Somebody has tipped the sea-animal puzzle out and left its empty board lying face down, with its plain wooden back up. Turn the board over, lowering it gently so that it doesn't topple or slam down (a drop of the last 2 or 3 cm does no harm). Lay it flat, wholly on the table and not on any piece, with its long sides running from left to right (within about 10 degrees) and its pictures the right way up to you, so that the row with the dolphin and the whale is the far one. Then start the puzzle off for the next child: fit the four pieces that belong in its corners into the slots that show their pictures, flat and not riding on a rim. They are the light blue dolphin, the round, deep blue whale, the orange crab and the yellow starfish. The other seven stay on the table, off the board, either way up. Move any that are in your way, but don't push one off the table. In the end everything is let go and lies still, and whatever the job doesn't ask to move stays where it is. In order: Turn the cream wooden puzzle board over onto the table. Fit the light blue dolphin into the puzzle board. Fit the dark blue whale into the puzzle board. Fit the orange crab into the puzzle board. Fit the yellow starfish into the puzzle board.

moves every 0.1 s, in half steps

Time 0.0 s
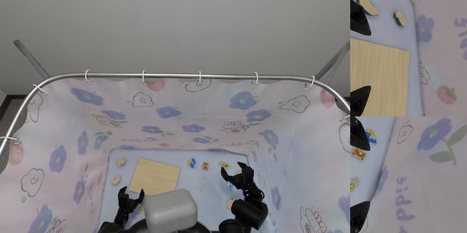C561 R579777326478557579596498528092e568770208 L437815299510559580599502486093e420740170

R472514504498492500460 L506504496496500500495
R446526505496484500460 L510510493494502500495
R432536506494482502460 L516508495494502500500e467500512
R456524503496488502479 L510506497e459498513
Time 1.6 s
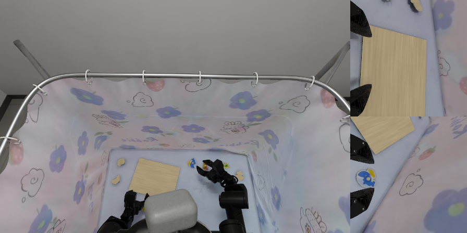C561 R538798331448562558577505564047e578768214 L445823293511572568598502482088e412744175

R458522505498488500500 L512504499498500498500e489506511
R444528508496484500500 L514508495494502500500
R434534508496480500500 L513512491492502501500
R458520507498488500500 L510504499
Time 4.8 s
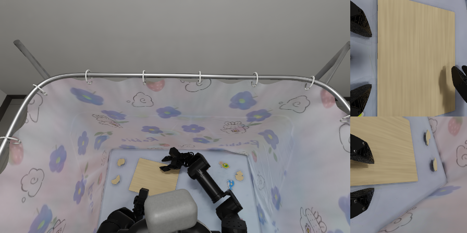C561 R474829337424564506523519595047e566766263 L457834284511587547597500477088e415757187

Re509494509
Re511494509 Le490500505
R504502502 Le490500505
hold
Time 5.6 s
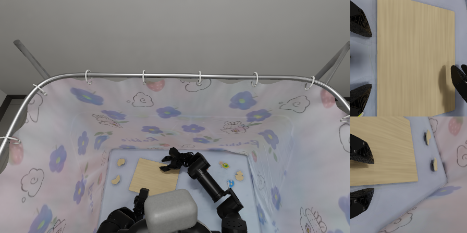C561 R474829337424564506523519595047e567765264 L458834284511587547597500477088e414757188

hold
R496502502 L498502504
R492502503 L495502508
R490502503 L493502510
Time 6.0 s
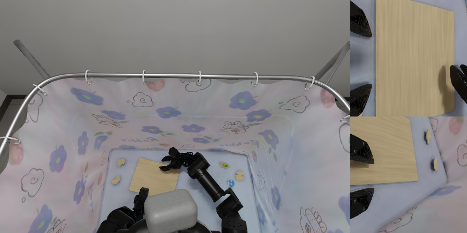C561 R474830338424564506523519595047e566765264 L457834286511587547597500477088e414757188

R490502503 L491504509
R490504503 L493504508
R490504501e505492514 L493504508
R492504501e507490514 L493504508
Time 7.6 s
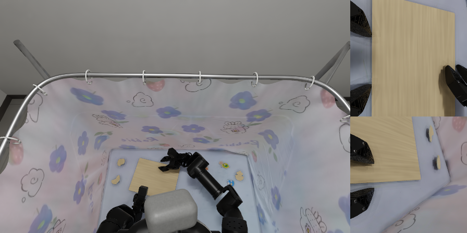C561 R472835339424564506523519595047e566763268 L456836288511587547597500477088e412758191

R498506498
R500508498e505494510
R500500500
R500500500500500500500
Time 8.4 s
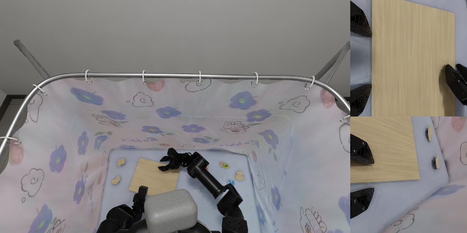C561 R471835339423564507523518595047e567762269 L456837288511587547597500477088e412758191

R497500488 L500522498
R499500488 L500518496
R501502488 L500508498
R499502486
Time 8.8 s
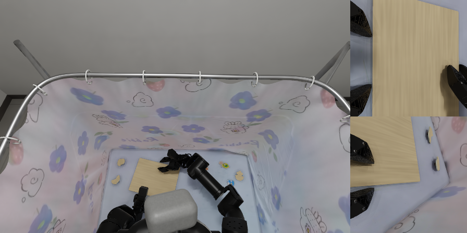C561 R471835337423564507523518595047e568762268 L456839288511587547597500477088e411758191

R499502482e510498499 L500500502
R499500484e510496501 L502500504
R499502484 L502500506
R493500480 L501498508
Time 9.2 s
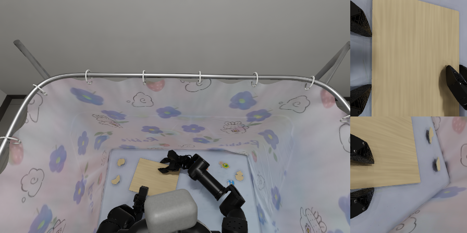C561 R471834336424564508525517595047e570762267 L456840288511588547597500476088e412759192

R492500476 L501498508
R490500473 L501498510
R490502475496496500500 L499496510
R488504475494496500500 L499496510
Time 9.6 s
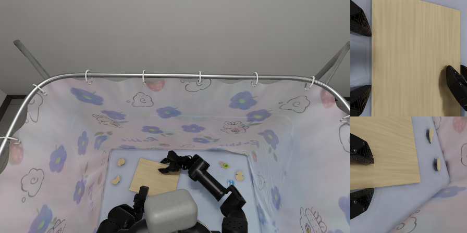C561 R472834336424564509525517595048e571762267 L456840288511588546597500476090e412759192

R488502475494494502500 L499496510
R487500477496494502500 L499496510
R487502477496496502500 L497496510
R487502477 L497496510
R487502477496496502500 L497496510
R487502477496496502500 L497496510
R487502477496496502500 L497496510
R487502477496496502500 L497496510
R487502477496496502500 L497496510
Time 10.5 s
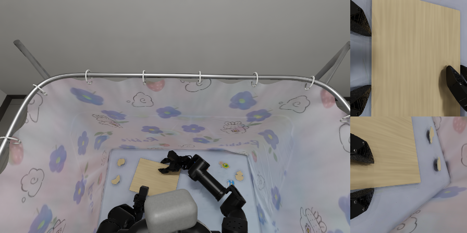C561 R472834336424564509525517595048e571762267 L456840288512588546597500476090e412759192

R486472473496494506500 L497498508
R486442469497494510500 L496500504
R486450469497494510500 L496500504
R486452465497492510500 L496500502
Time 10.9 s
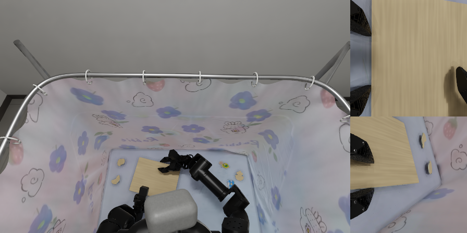C561 R472825335421561509523517596048e575762266 L456840288512588547597500476090e412759192

R487440461495490510500 L496500502
R488456463494492506500 L496500502
R487458459496492506500 L496500502
R485444453495490508500 L494500502
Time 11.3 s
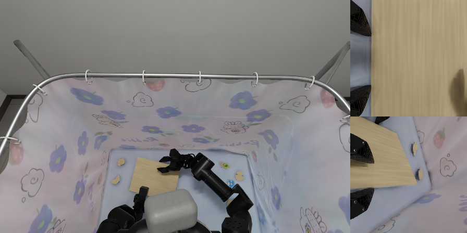C561 R471814332418557506520518596048e578761265 L456840287512588547597500476090e411758192

R487460459494490506500 L496500502
R487462455496488506500 L496500502
R486448445496486506500 L496500502
R487462453494488504500e503504490 L496500502
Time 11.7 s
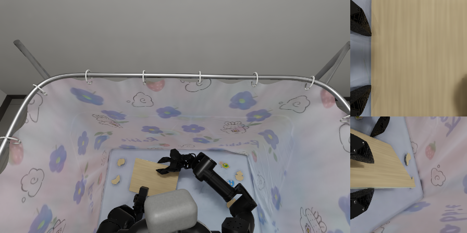C561 R470804327416555502514518597048e582760264 L456840287511588547597500476090e411758191

R487464449494488504500e501506490 L496500502
R486456441494488506500 L496500500
R489466447494488504500 L496500502
R489472447496486504500 L496500502
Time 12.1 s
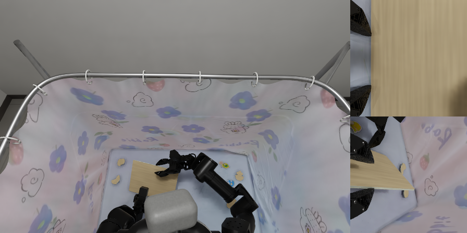C561 R469796321415552497508519598048e583760264 L456840287511588547597500476090e411758191

R488462435496484504500 L496500500
R490472444494488502500 L496500500
R490476442494486504500
R490472433496482504500
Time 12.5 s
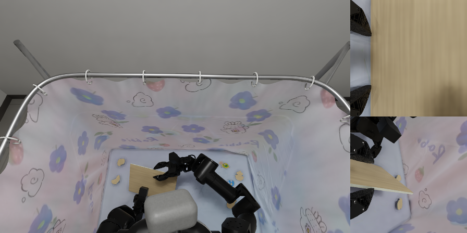C561 R467788312413549489499520598048e584759263 L456840287511588547597500476090e411758191

R493482446496486502500
R492486444496486500500 L496498500506500498500
R492482430496482502500 L494496498510500495500
R492488442496486502500 L494498496508500497500
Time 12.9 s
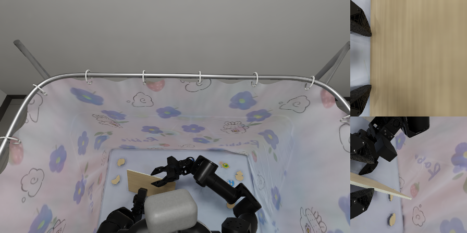C561 R465782302414546480488520597048e585758263 L456839287513585551597499476089e408755189

R492496442496486500500e495508490 L494496496512500495500
R491492428496482500500 L496494496519500491500
R492498444494486500500 L496498492514500495500
R495504448496488500500 L495500488510500495500
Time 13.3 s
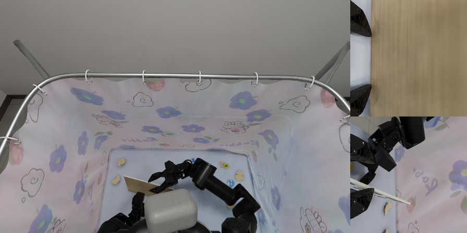C561 R463779292415544472479520596047e585759263 L455838288516579559597498476088e405750185

R494506444496486500500 L498496494514500493500
R494508442496484500500 L493502490512500495500
R498512468498492498500 L497504488
R500514476498494496500 L499504490502500498500
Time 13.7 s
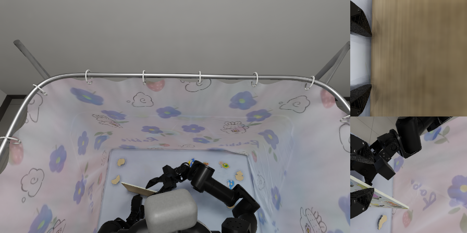C561 R461778283417542464470521593047e584759262 L454837287519573566597496476088e403746182

R500516474498494496500
R500516474498492496500 L498502494
R501516480500494496500 L498500496502500500500
R501516488500496496500
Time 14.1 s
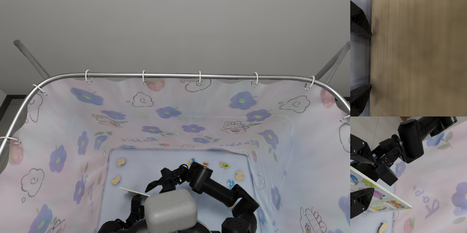C561 R461780279419542459466522591047e584760262 L454837287520572567597495476088e403745181

R499504488 L500502496502500498500
R497502490500496500500
R497500488
R497500488500496502500
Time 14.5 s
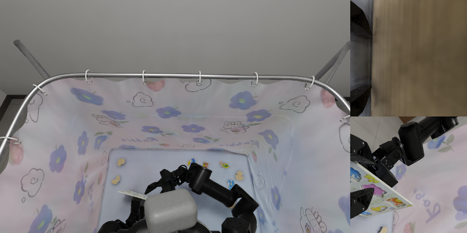C561 R461780277420542458464523590047e584760263 L454837287520571567597495476088e403745181

R497500490 L498498502504500500500
R500502494
hold
hold
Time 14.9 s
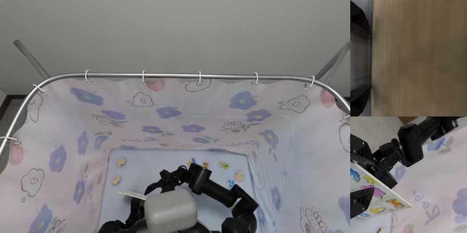C561 R460780276420541457463522590047e584760262 L454837287520570568597495476088e403744181

hold
R497484492 L502498500504500498500
R497468484 L500500500508500497500
R496456492502500502500 L500502500508500497500
R498458504506502504500 L502502506506500498500
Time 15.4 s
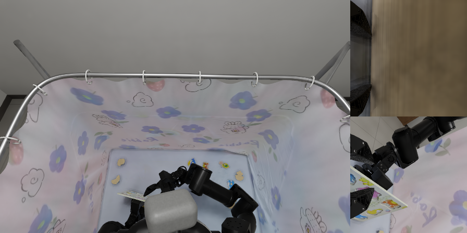C561 R460775274420542457463522590047e584760263 L454837287521567571597495476088e404744181

R501476522512508505500 L505500520504498500500
R506492534514514505500 L508498536504496500500
R513504547516518507500 L509496550502492500500
R514504555521518509500 L510496558502490500500
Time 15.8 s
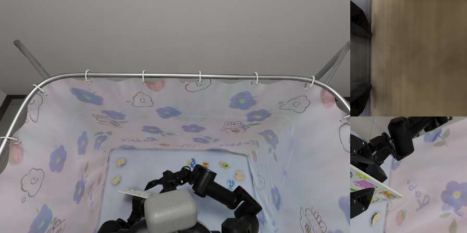C561 R461773282414542471472509596047e587759259 L455838293518567572598495479088e407749183

R516510561520520507500 L514492567504490498500
R516506561520520507500 L512494569502490498500
R518506561520520507500 L511494571502488500500
R516508559521520509500e511508459 L509492574504488500500
